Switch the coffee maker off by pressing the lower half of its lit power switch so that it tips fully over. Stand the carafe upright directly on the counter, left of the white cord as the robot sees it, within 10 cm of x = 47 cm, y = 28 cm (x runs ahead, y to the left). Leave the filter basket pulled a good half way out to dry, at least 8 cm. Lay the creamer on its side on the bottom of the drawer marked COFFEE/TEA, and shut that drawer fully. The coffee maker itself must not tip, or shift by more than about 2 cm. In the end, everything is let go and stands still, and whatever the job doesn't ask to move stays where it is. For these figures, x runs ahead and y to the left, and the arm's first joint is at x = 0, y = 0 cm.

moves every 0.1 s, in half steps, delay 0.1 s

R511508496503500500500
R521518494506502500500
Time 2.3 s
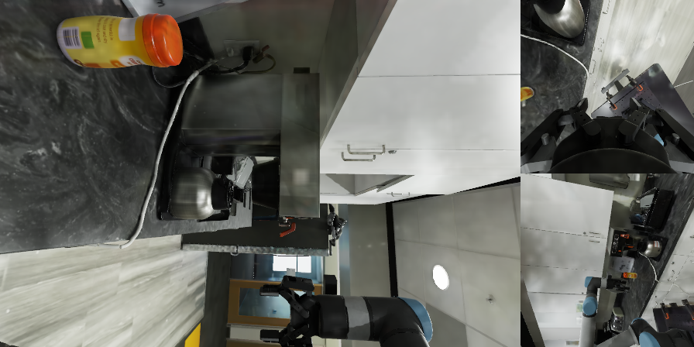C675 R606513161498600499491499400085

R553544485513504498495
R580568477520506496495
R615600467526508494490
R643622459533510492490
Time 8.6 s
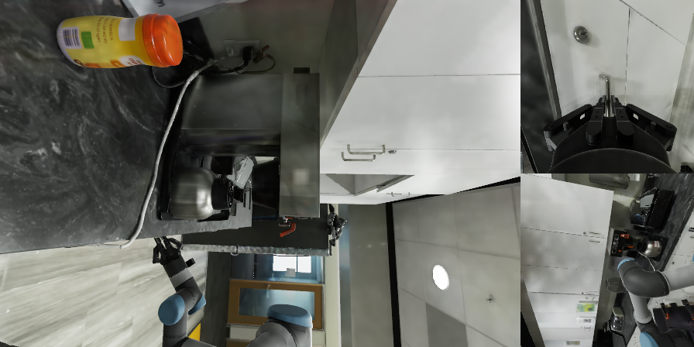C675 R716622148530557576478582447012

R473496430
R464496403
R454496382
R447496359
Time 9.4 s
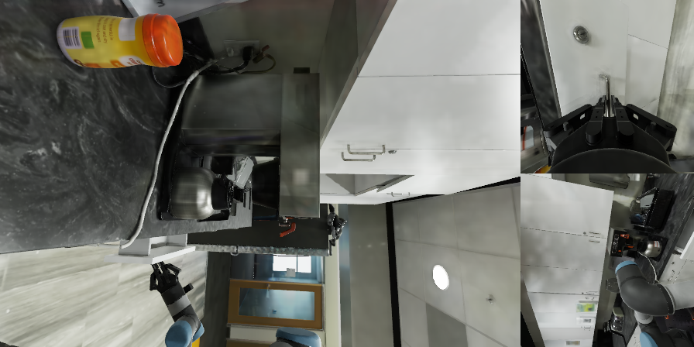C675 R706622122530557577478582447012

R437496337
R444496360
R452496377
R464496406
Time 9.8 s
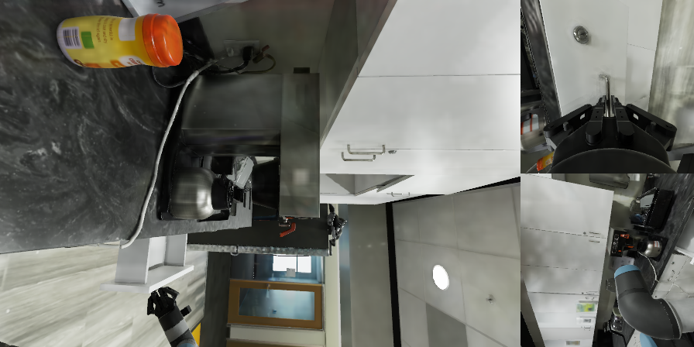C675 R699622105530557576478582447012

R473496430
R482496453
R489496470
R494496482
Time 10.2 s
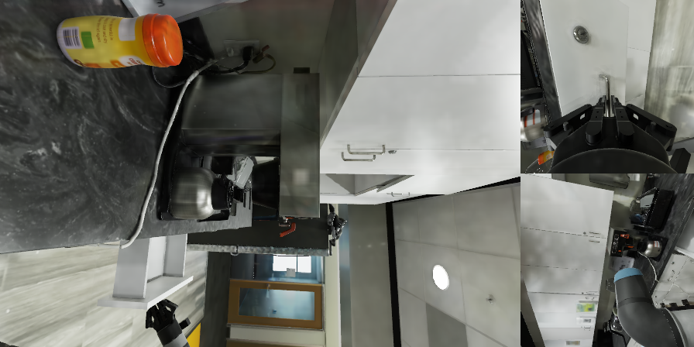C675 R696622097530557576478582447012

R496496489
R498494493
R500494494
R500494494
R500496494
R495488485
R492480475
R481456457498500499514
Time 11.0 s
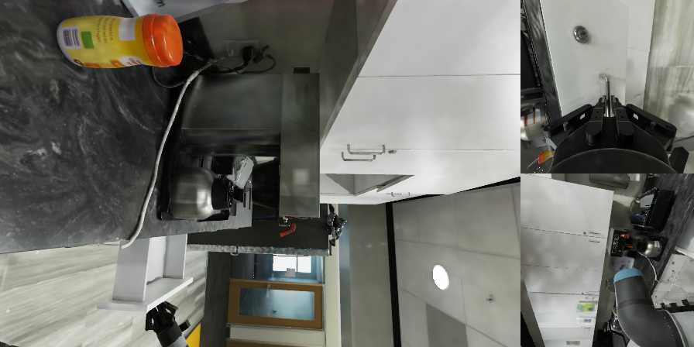C675 R695621095530557576478582447012

R470436443498500499514
R463408460497496492516
R456388483495492485516
R448360521494488476506
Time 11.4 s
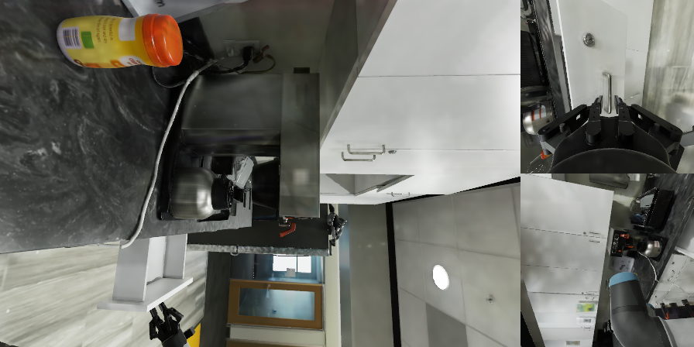C675 R692615090530558576479582446026

R442338553494484471506
R434324577492482467507
R428316596492480464507
R418322614490480462508
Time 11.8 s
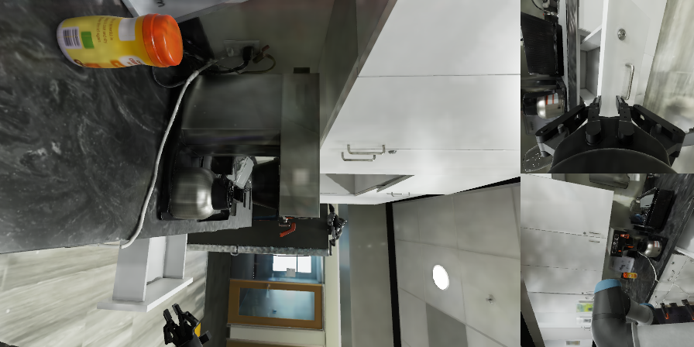C675 R685597094531557576491582443031

R409328627490480460507
R399346642490480460508
R391360654490480460507
R383376663491478461507
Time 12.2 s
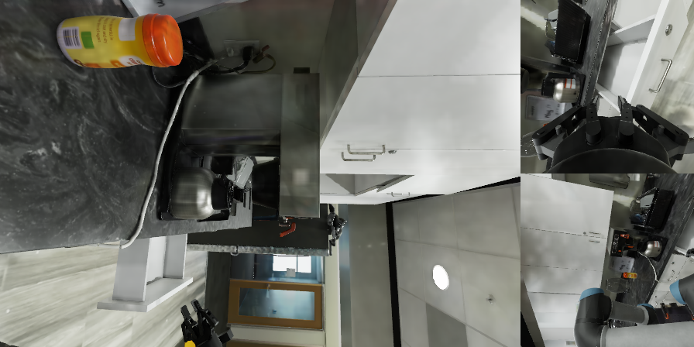C675 R675576108534555577509579440039

R378388670491478461507
R376396673491478461507
R374402674491480461506
R373408676490480462507
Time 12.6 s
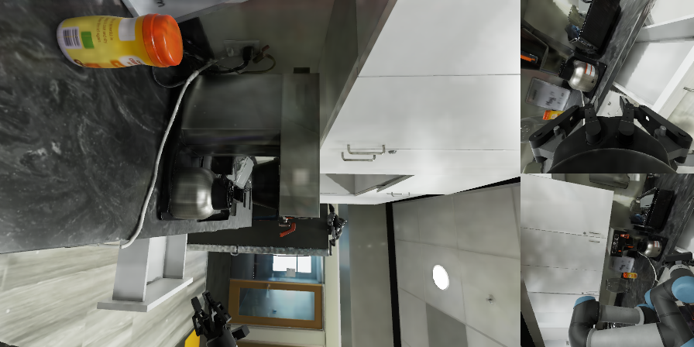C675 R660562128535552578526574438046

R373410678490480462507
R373418681490480462507
R374424684490478460507
R374434687491478461507
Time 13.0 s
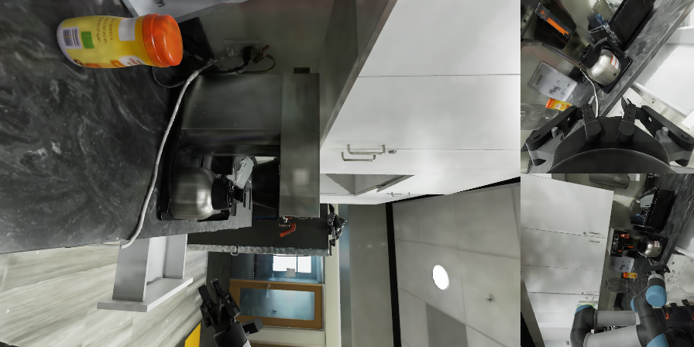C675 R645551149537550578542566438053

R375442688491478461506
R382452681492480464507
R390460672493480465506
R399470658493482468505
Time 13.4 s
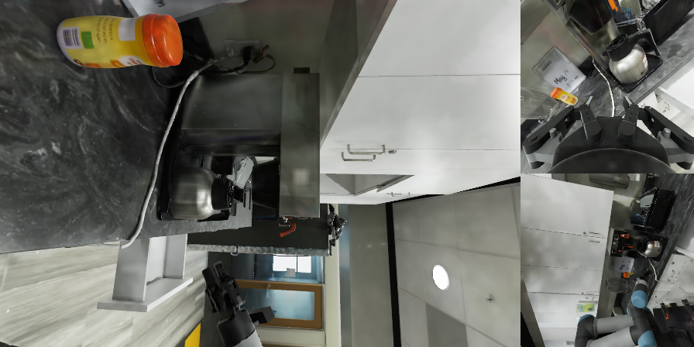C675 R630543173538548579559554440059

R408476647494484471505
R413484641495484472500
R416488638495486475505
R411496650495484472506
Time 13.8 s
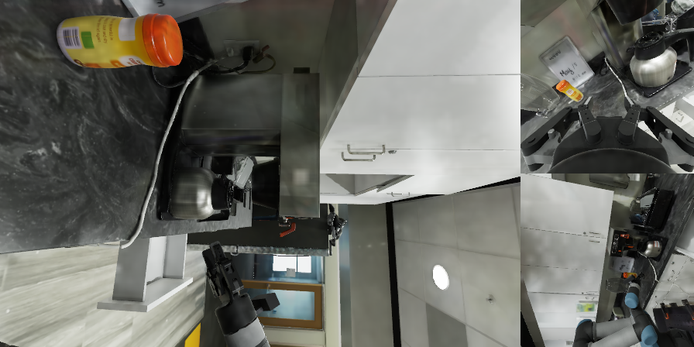C675 R621541189538546580568545442064

R406502662496484470506
R399508677493482468509
R394512691495482466506
R389516700494480464507
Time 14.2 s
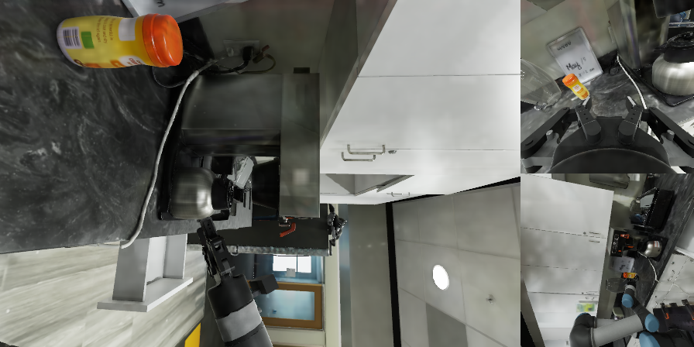C675 R610542207538545581576534445070

R388518707494480464507
R394524709494478464508
R400528712493478462507
R419534702493480465507
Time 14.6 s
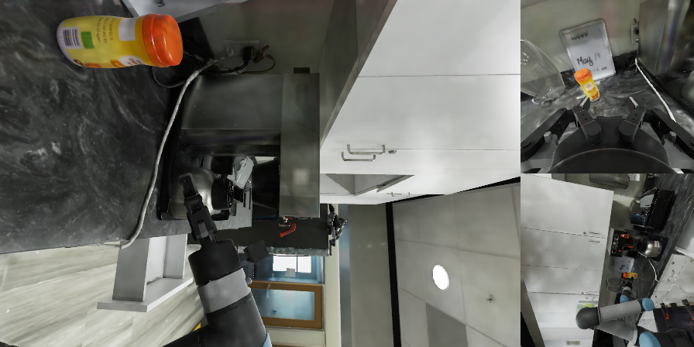C675 R598544231538542583585520451077

R437540691493480468506
R459542665495484472500
R474542641494486476500
R485534606497490482500
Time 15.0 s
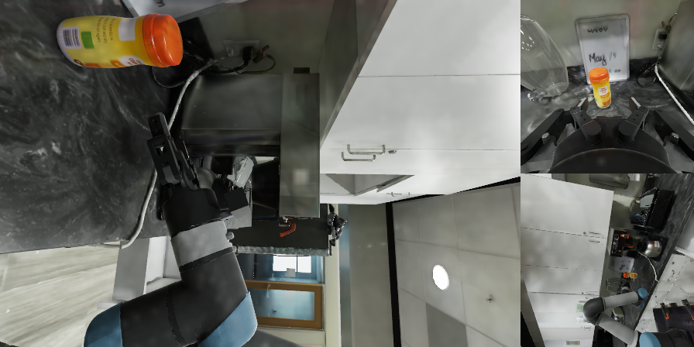C675 R591548254537539584590507457083

R492528580498492487500
R494520550499494492500
R495514530498496496500
R496508517
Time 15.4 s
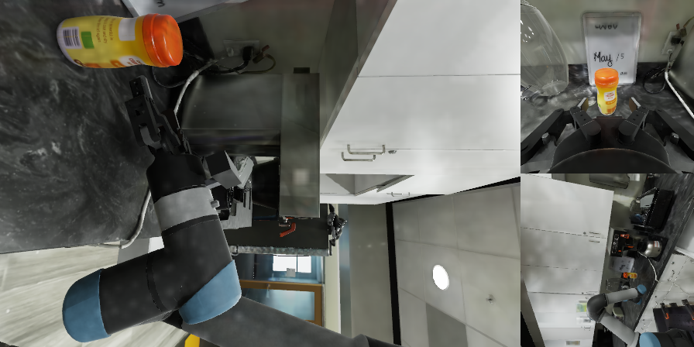C675 R590551264537538585592501460083

R495506509
R495504506
R496504505
R495504503
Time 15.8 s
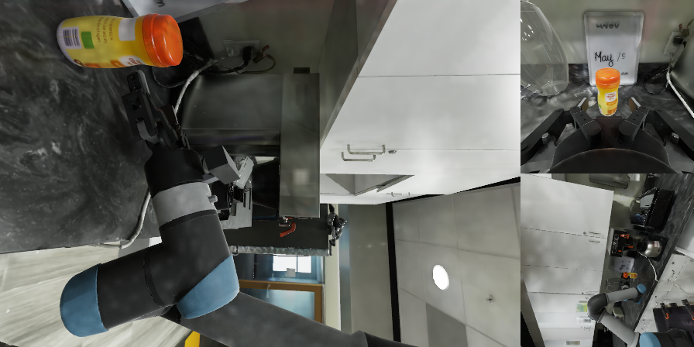C675 R590552266537538585592500461083

R497502503
R499502502
hold
hold
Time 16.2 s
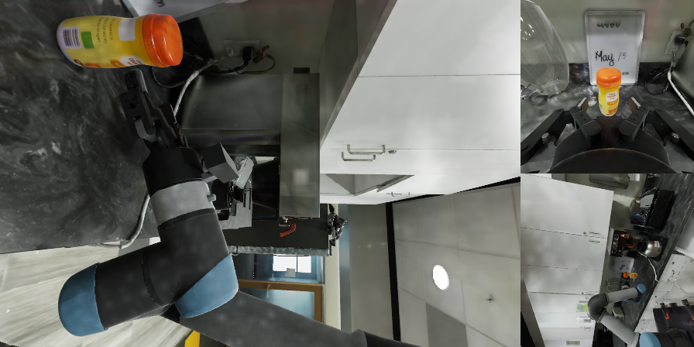C675 R590552266536538585592500461083

hold
R505504510
R509506521
R521518547
R529526570
R536534587
R540538598
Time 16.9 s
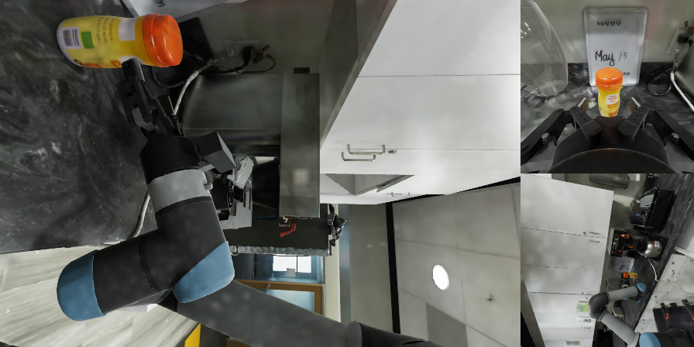C675 R591554271536538585592500461083

R538536594
R535534585
R528526566
R521520549
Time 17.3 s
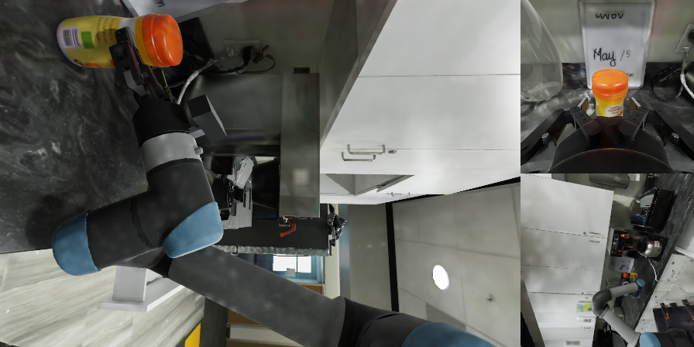C675 R596558282536538585592500461083

R514512530
R508508518
R505504510
R502502504
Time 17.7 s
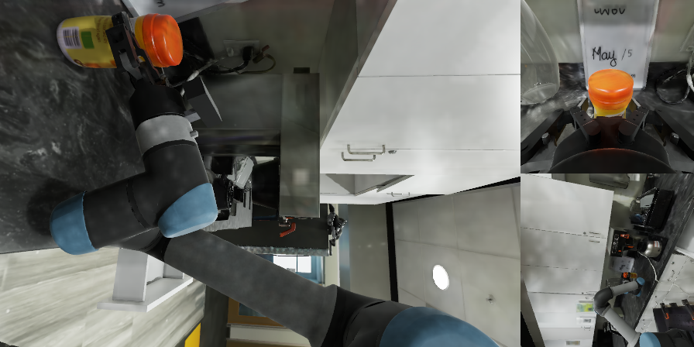C675 R598560287536538585592500461083

hold
hold
hold
R500500500500500500460
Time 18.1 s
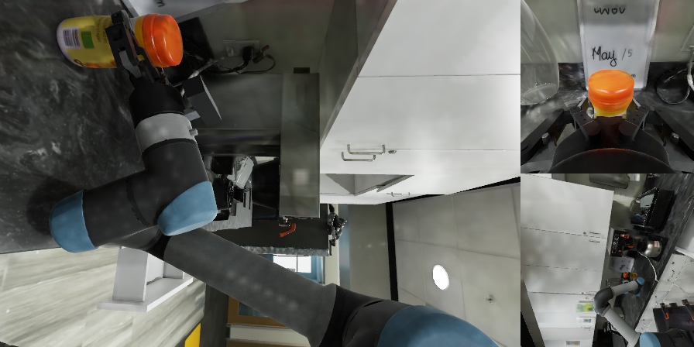C675 R598560287536538585592500461083

R500500500500500500460
R500500500500500500460
hold
R500500500500500500460
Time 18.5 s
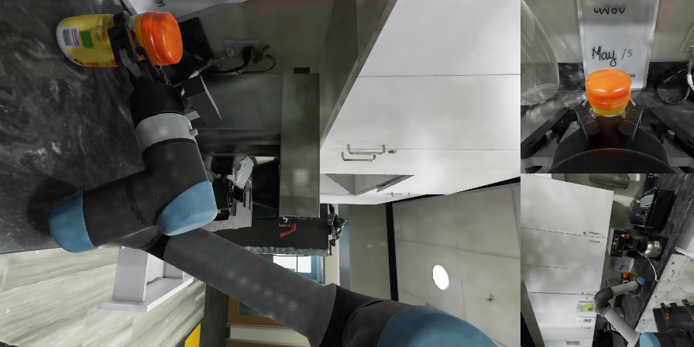C675 R598560287536538585592500461071

R500500500500500500460
R500500500500500500460
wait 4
R499490489
R497480479
R494456455
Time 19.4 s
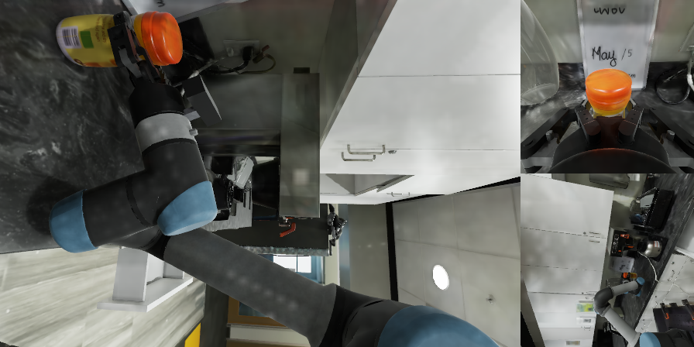C675 R598560287536538585592500461071

R492430433
R492426430
R492428435
R495446454
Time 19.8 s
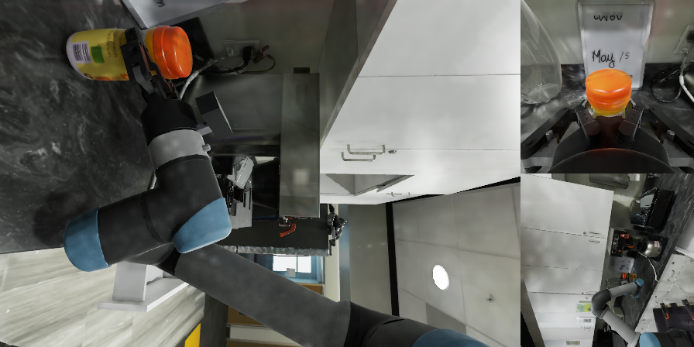C675 R597555281536539585592500461071

R498462469
R500474482
R501482490
R502486494
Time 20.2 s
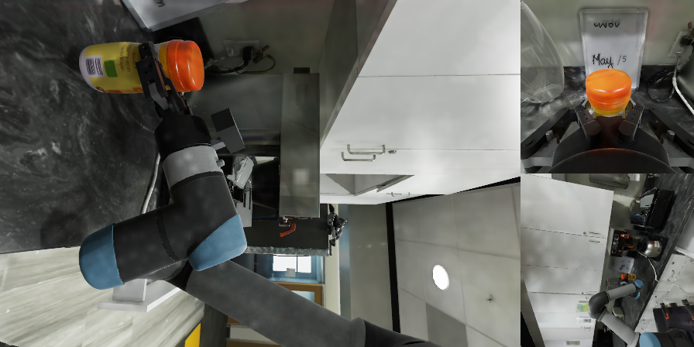C675 R596551276536539585592500461071

R503488497
R501488498
R503492500
R500494500
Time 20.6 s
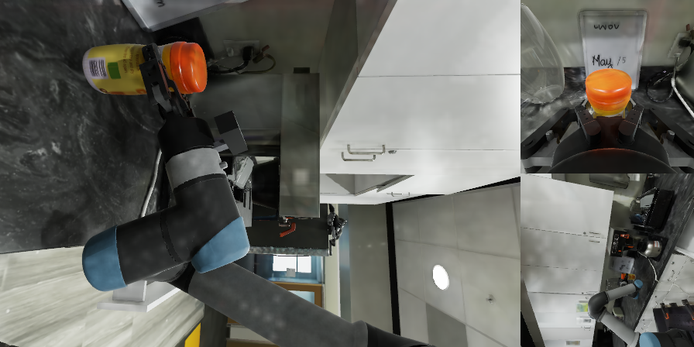C675 R596549276536538585592500461071

hold
hold
hold
hold
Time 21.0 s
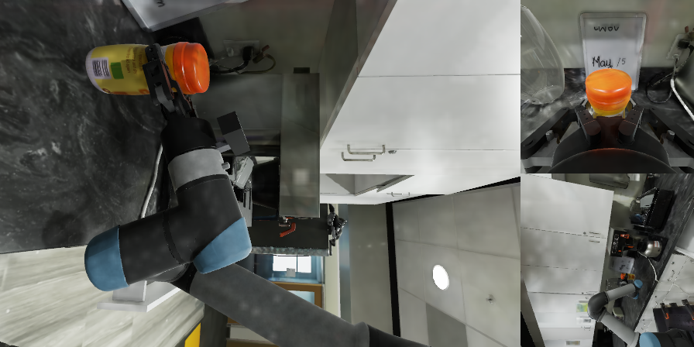C675 R596549276536538585592500461071

hold
R502502489499502502490
R502502476498504506490
R507498440495510512490
R510494406493514520490
R515488360488522529490
R519486324484528537490
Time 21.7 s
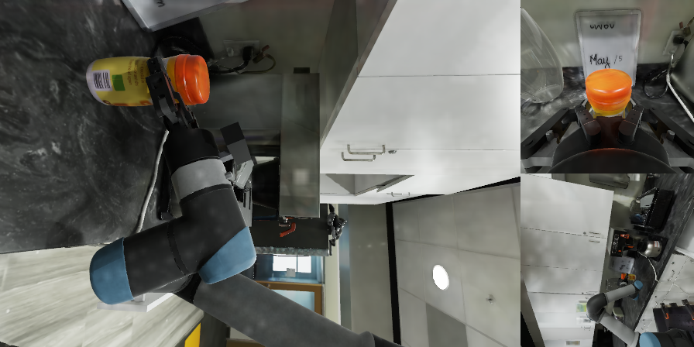C675 R597549270537541583591503458071

R520484298482532543490
R520484280481536547490
R521484273480536548490
R522486269481538550490
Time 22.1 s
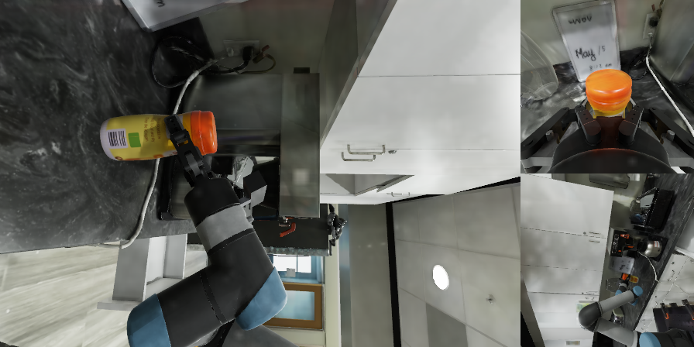C675 R600546247539553575583514446071

R531492268481538550490
R539496270480540551490
R552502273480540551490
R564508278480540551490
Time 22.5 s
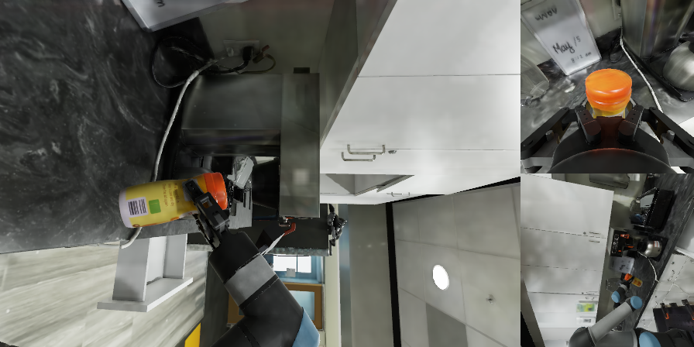C675 R604545219538567563570524432071

R580514284480540551490
R590518290481540552490
R605524298481538552490
R617528305483538551490
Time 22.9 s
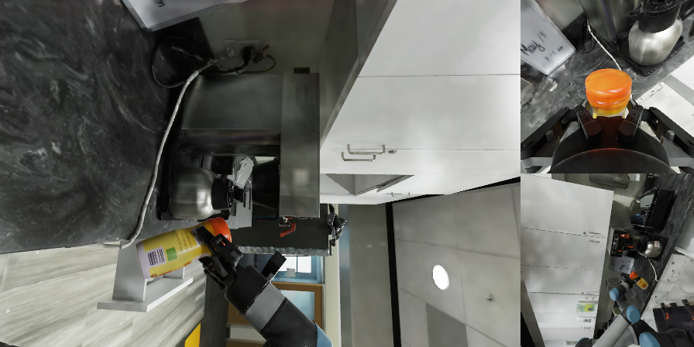C675 R614546193532580551551530420071

R631534314481538550490
R641538320481538550490
R652546332480538551490
R661552340480538551490
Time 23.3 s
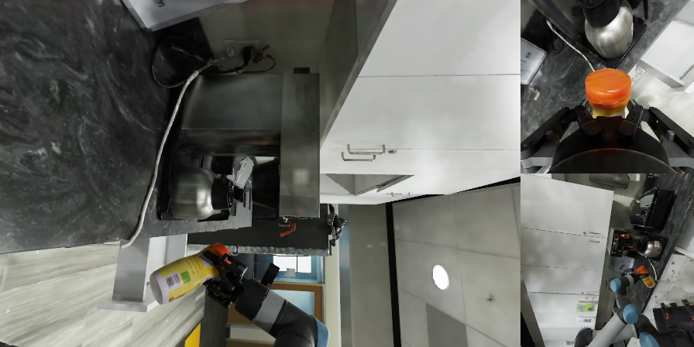C675 R629550171521589539531532410071

R670562354480538551490
R678568363480540551490
R685576380480540551490
R690582389478540553490
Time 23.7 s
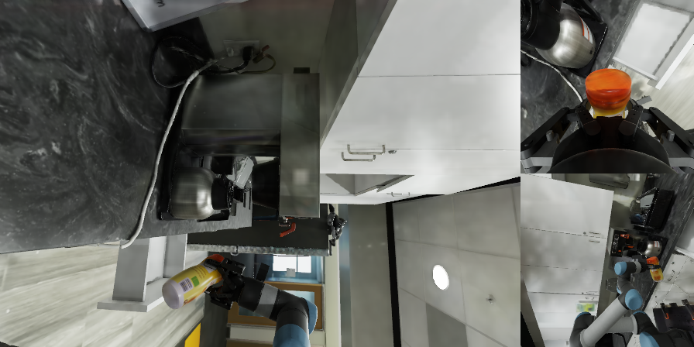C675 R649557153507595529509529405071

R695588401478538550490
R696592410478538550490
R698594417478538550490
R698596420478538550490
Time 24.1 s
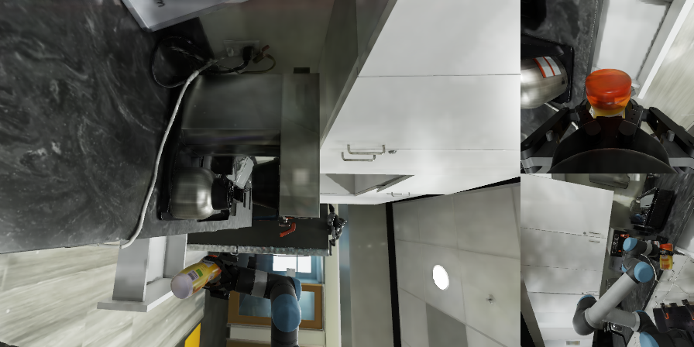C675 R673566141491597521488520403071

R687612426478538553490
R676628430478540553490
R642660442483530541490
R611686453489520528490
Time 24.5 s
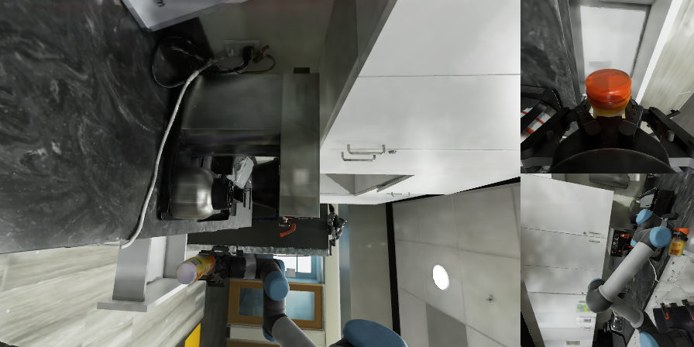C675 R696578132473595515470507405071

R571700469494512516490
R543704481496506507490
R522686490
R511666493
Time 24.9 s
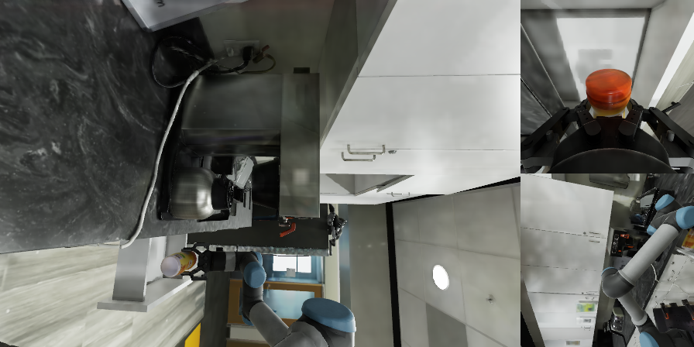C675 R706600128466593514464501407071

R504634495
R501608496
R500582497
R500564497
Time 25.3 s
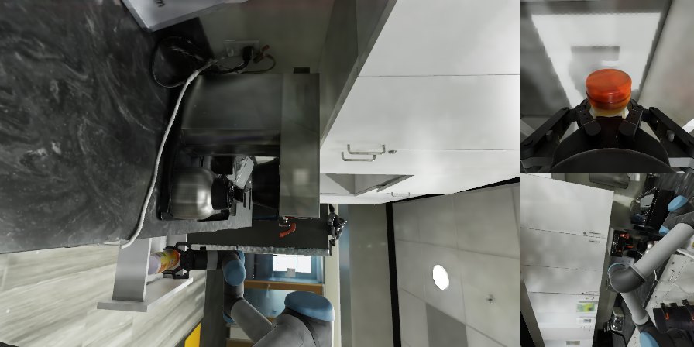C675 R707616127466593514463500407071

R500544497
R500530497
R500520497
R500514497
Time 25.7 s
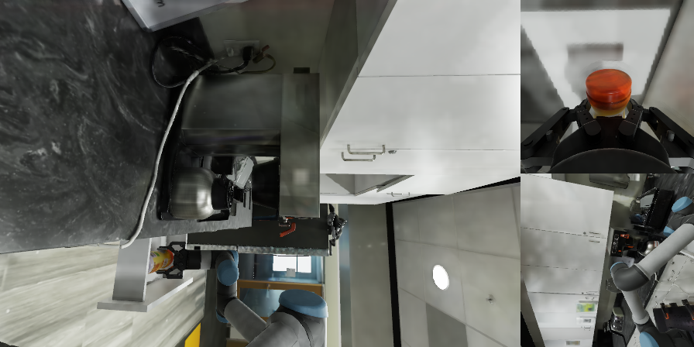C675 R707622127466593514463500407071

R498510499
R498504499
hold
hold
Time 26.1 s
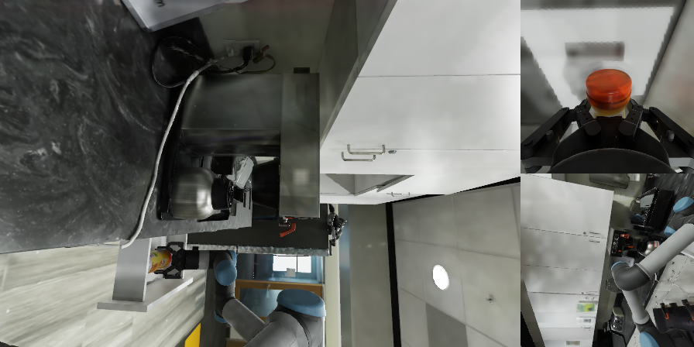C675 R707623127466593514463500407071

hold
R500498500500500500514
R500498500500500500514
R500496500500500500514
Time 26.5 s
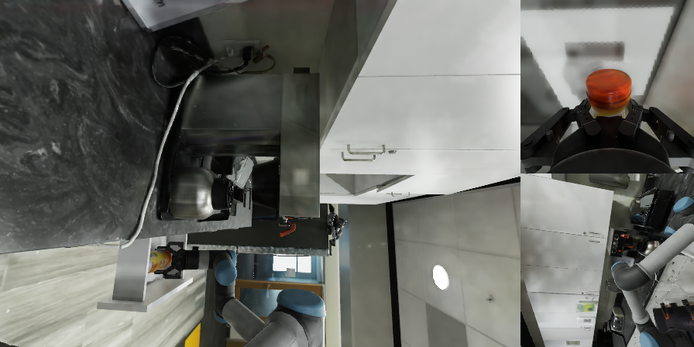C675 R707623127466593514463500407071

R500496500500500500514
R500496500500500500510
hold
hold
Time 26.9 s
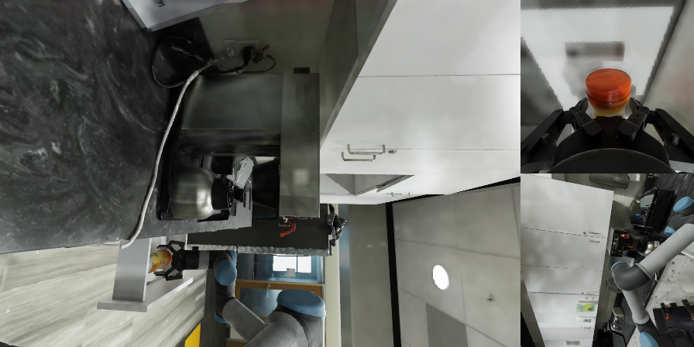C675 R707623127465593514463500407085

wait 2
R500484500
R500472500
R500434500503498500500
R498402499504498498500
R492364493517490486487
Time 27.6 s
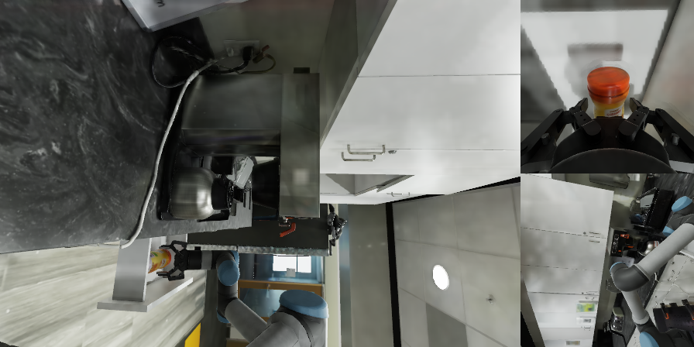C675 R707619127466593514463500407085

R488336490531482474487
R470338474543476466476
R456348459549470458477
R428386430553468453477
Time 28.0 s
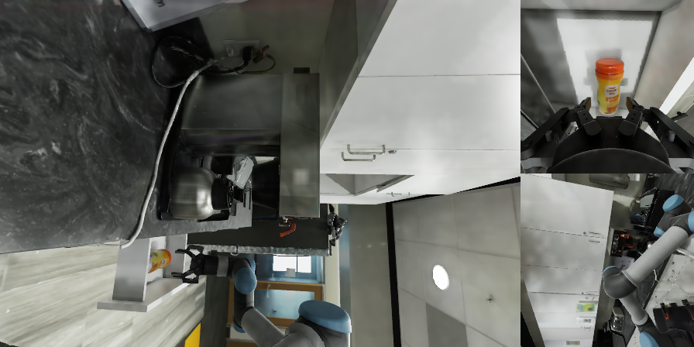C675 R706602125472594522469513406072

R404420407554466452478
R378452382557466449476
R362474366560466449476
R361500367561466447475
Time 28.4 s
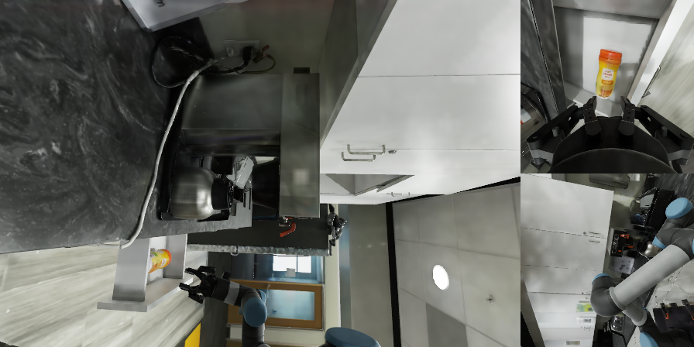C675 R695590114486590540487539409049

R363520374561466447476
R385558401560466446476
R404590428558466447477
R430614459554470452480
